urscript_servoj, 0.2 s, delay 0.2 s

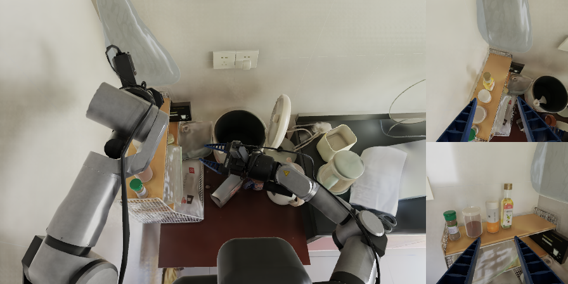R joints -53 -49 43 -99 58 -22 31, 472 75 497, 33 94 -7, 94 -33 1, 50. L joints 7 166 33 -72 -49 -67 -134, 505 238 756, 67 23 -70, 32 -95 0, 57. Camera 71 44 1332, 47 0 -88, -3 -100 -2
servoj([-0.9221, -0.8603, 0.7456, -1.7262, 1.0053, -0.3857, 0.5448]) # right
rq_move(128) # right
servoj([0.1261, 2.8925, 0.5718, -1.2637, -0.8512, -1.1745, -2.3391]) # left
rq_move(112) # left

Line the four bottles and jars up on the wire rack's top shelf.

servoj([-0.9185, -0.8850, 0.7427, -1.7419, 1.0044, -0.3760, 0.5638]) # right
rq_move(124) # right
rq_move(110) # left
